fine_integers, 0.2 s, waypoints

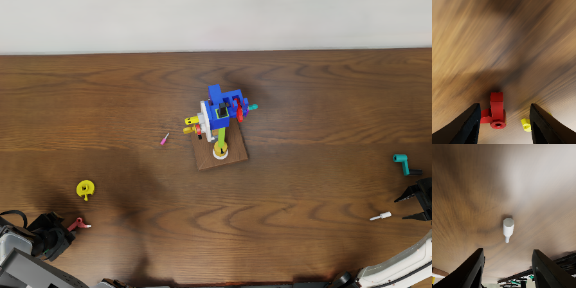R 209 -461 54, -12 48 -87, -97 -24 0, 42. L 186 435 26, 39 -9 -92, 72 65 24, 42. Camera 50 42 932, 38 -1 -93, -3 -100 0
20891,-46104,5390,-21776,17054,5770,4212,18618,43486,2631,11671,24808,1186,4208

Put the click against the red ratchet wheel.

20899,-46110,5413,-21742,17065,5774,4184,18420,42935,1691,11404,24970,746,4144
